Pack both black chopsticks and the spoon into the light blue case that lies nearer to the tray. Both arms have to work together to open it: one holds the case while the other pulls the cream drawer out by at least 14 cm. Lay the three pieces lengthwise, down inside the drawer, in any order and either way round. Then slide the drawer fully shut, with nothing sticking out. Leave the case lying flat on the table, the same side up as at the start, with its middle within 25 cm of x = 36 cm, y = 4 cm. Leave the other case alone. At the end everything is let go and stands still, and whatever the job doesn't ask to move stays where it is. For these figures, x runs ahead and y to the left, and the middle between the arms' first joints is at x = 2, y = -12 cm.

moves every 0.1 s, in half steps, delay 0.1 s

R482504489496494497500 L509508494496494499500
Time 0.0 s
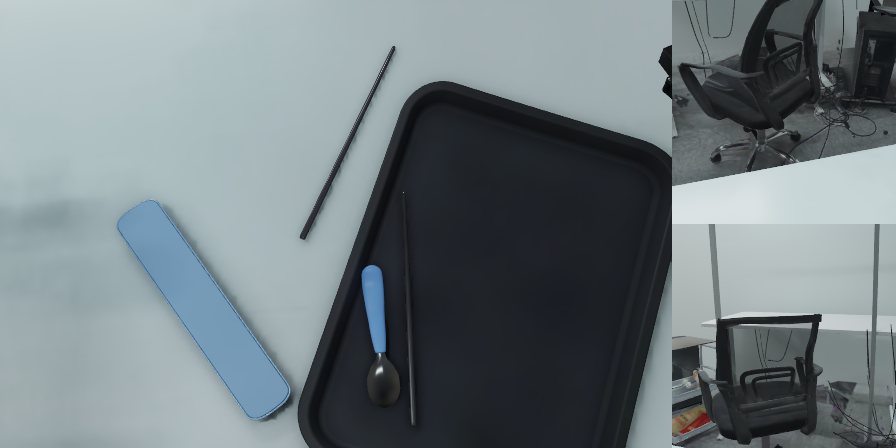C576 R577655328462524589592499540065e584649210 L420657312514557581599498484065e431646215

R465510478493488493500 L521514485490486498500
R451514467492484490500 L534522478486482498500
R446516462490482488500e537484474 L537524476484478497500e523508494
R455514468492484490500e545482474 L532522481486482498500e508504491
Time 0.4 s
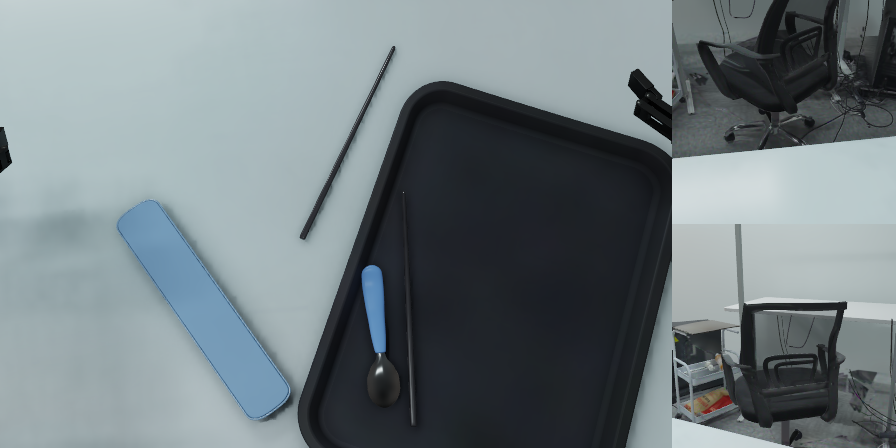C576 R568657323455530584588498548065e585649208 L425660309506563577600495495065e435648216

R463514467492484488500 L524522478488484500500
R449514465490482488500 L529526475484478497500
R453514467492484490500 L534520482486482498500
R455514468492484490500e529488499 L534518482488482498500e502498513
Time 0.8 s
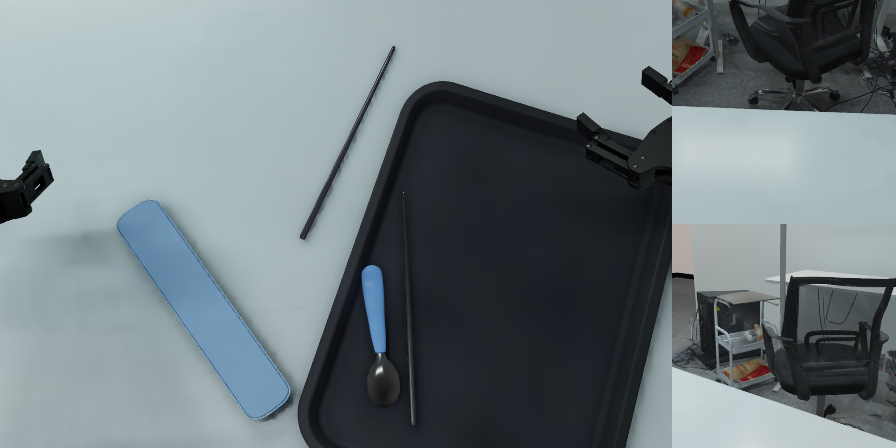C576 R558659316447539576581495559065e592646206 L431665304497571570599494511065e439649216

R447516464490482488500e534486502 L534522478486478498500e498496514
R459512470492484488500 L522520478486484501500
R457512470492482488500 L526516480488482500500
R447516464492480488500 L534520478486480498500
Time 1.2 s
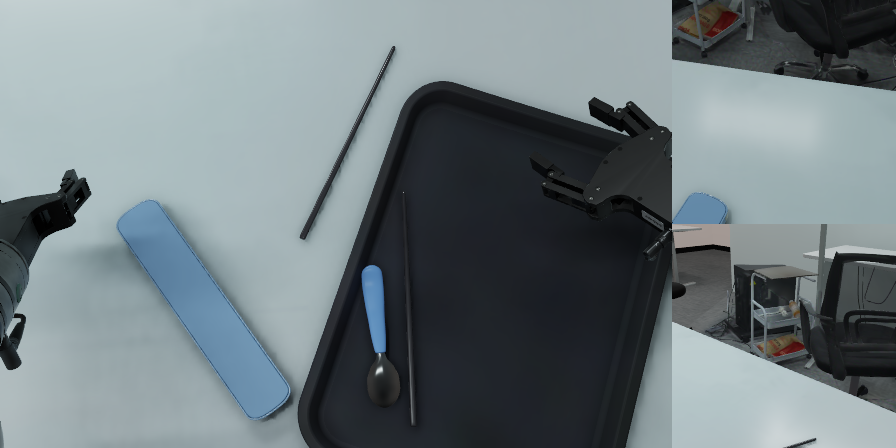C576 R548662309442547566573494568065e596645207 L437669300489578562596493526065e440648220

R453512467494484491500 L528518483488484500500
R455512470492484490500 L518516481487484502500
R447514464490480488500 L526520478484480499500
R453512469494482489500 L526516482486484501500
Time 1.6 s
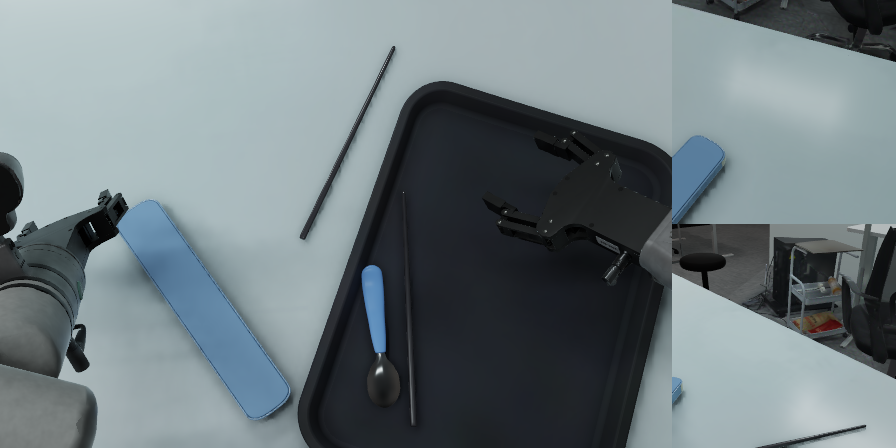C576 R537665302438556555563495577065e597645212 L444674295483584552591494541065e436645228

R453512469494484489500 L529516483488484500500e510482545
R447514464490482488500 L532520479486480500500
R451508469494482491500 L528516481486484500500
R452508471494482491500 L541520477490490498500
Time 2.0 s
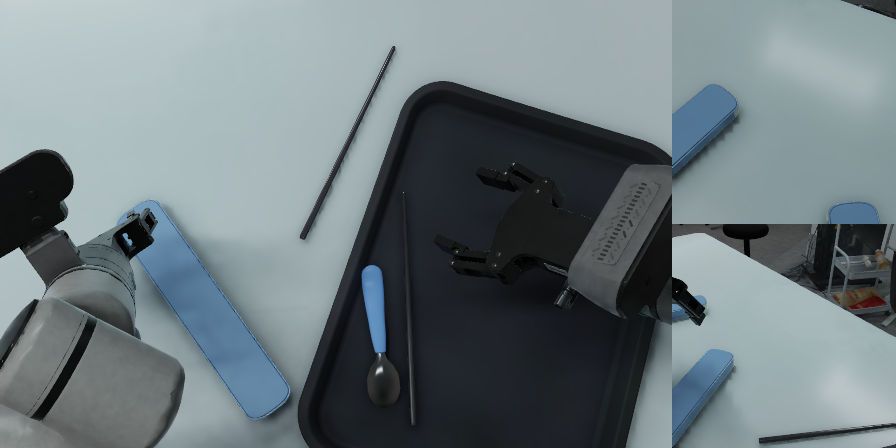C576 R527668295436564543553495585065e597645220 L451678291477589540584497555065e439641237

R447512466492482490500 L531522475493496505500
R451510469493484493500 L537524474494496501500
R461508477495488493500 L534522478
R471506483495490495500e500492536 L530518481
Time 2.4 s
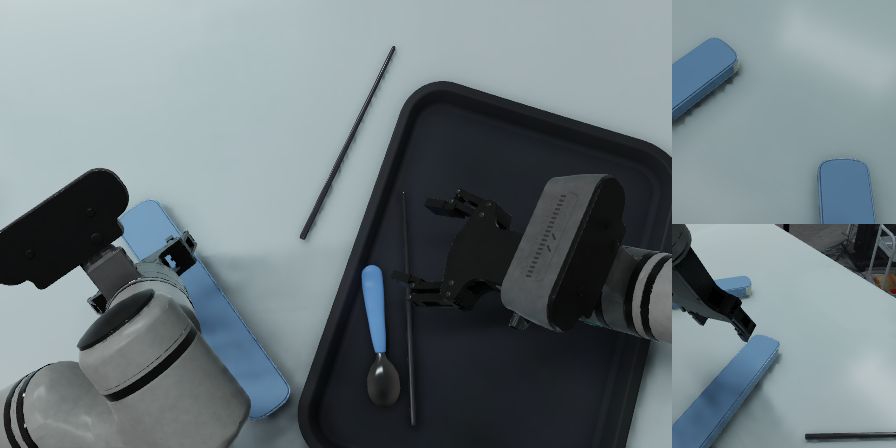C576 R517670289436570532543497590065e595645229 L458683286475591534581500559065e437636244

R476504486497490495500e503490531 L525516484e504492511
R485504491499492496500 L521514485e497486518
R487504492496496497500 L514508492
R489504492496498497500 L511506494
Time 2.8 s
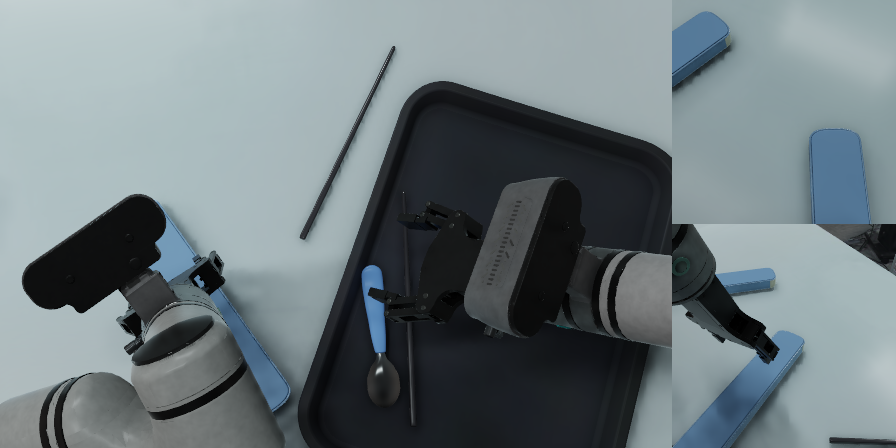C576 R512671286436572526537499593065e594644234 L463686282475591534581500559065e439636245

R489504492498496498500 L511506494
R489504494 L511506494e495482519
R489502494498496498500 L509506494e491476525
R489502494e505492519 L505504497
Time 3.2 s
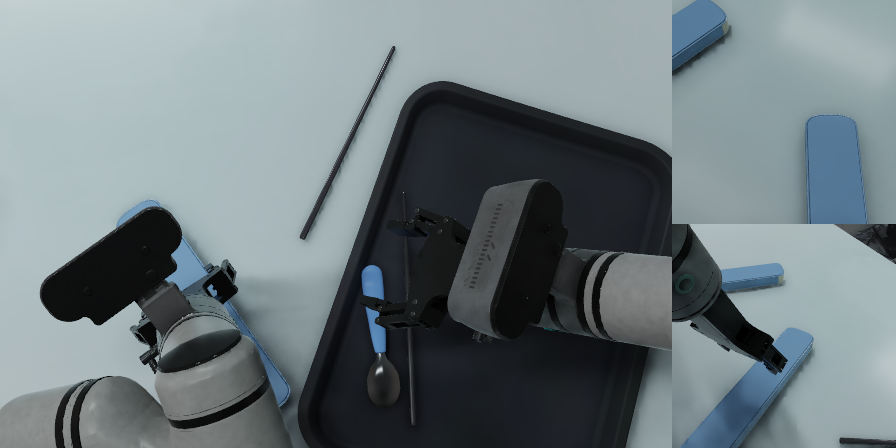C576 R510672284437573524535499594065e593644236 L466687281476591534580500559065e439635247

R493502495e508492514 L504504499
L504502499
Le496488511
Le496488511
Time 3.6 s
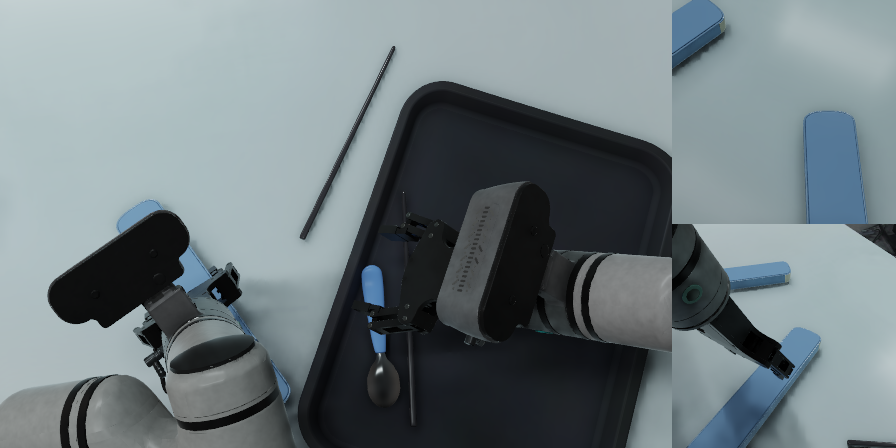C576 R509672284437574523534500594065e593643238 L466688280476591534581500559065e439633248

hold
hold
hold
hold
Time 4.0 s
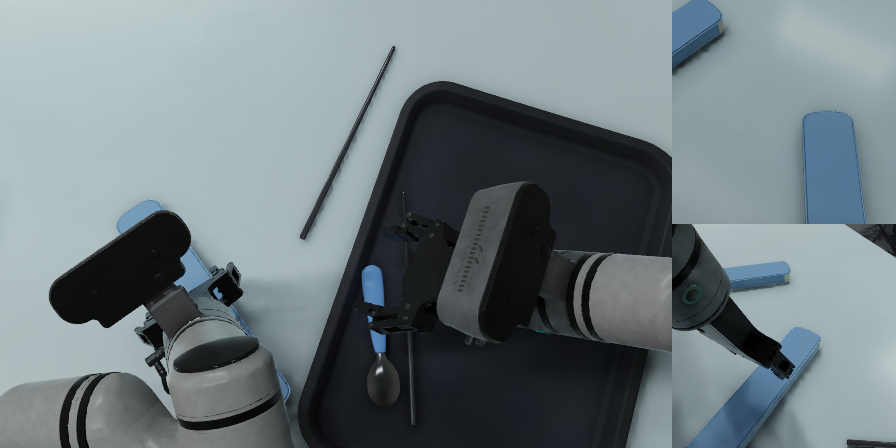C576 R509672284437574523534500594065e594643238 L466688280476591534581500559065e438632249

L496528509
L495548517
L493548517
L496528509e488488508
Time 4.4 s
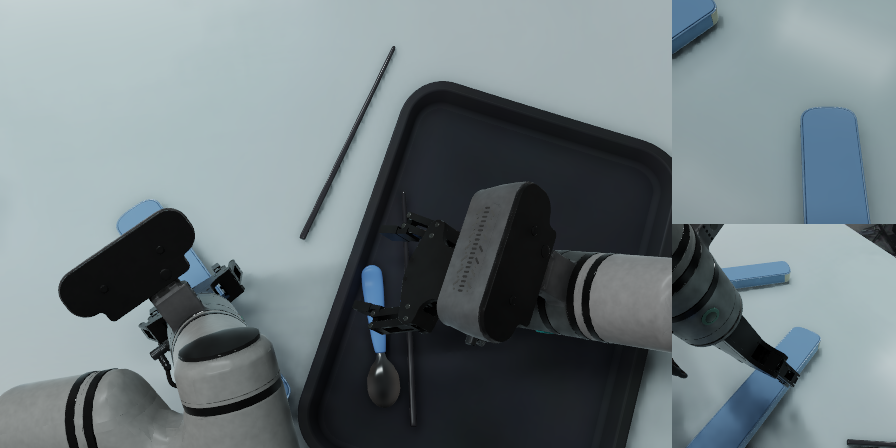C576 R509672284437574523534500594065e594643238 L466694282475591534581500559065e437632248

L495522507e488484512
L492522513
L492522511
L493518507
